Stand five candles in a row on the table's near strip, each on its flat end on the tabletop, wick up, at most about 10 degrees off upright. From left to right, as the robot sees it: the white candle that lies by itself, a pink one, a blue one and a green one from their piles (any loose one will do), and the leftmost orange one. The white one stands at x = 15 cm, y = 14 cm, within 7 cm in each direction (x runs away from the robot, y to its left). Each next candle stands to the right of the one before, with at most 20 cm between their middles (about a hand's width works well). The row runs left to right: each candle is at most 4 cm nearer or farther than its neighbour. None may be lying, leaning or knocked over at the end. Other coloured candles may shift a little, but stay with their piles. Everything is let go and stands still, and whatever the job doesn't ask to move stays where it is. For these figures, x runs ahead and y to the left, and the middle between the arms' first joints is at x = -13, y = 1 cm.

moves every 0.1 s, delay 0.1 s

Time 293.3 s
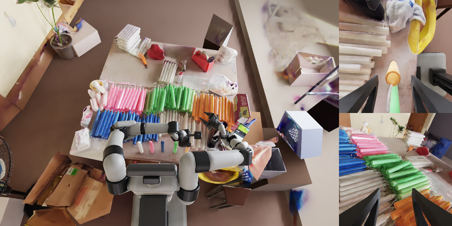C561 R557786405429518568563474573046e585718316 L537795360544590499497500400046e439738353

L492455515
L490468514
L492480510e494469501
L493493504e496477500
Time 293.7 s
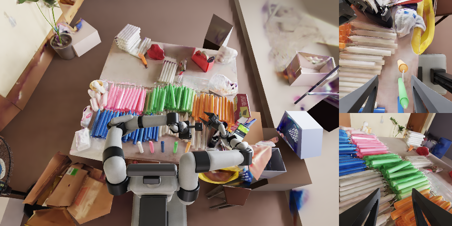C561 R557786405429518568563474573046e585718316 L536778365544590500498501400046e438730355

L496497504
L498500502
hold
hold
hold
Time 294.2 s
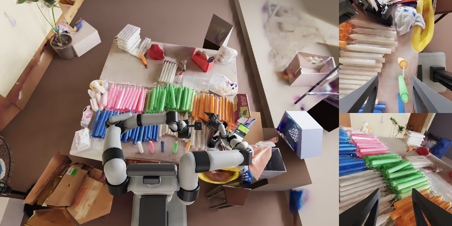C561 R557786405429518568563474573046e585718316 L535777366543590500497502400046e437725355

hold
hold
hold
hold
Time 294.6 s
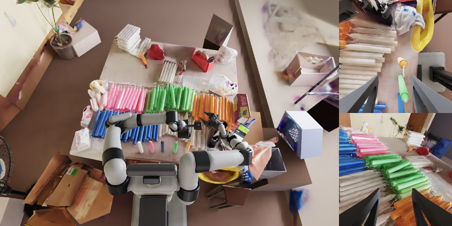C561 R557786405429518568563474573046e585718316 L535777366543590500498501400046e436725355

hold
hold
hold
hold
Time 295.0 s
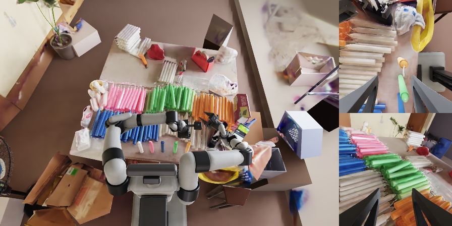C561 R557786405429518568563474573046e585718316 L535777366543590500498501400046e436725355

hold
hold
hold
hold
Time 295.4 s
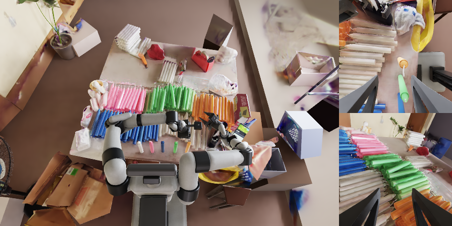C561 R557786405429518568563474573046e585718316 L535777366543590500498501400046e436725355

done
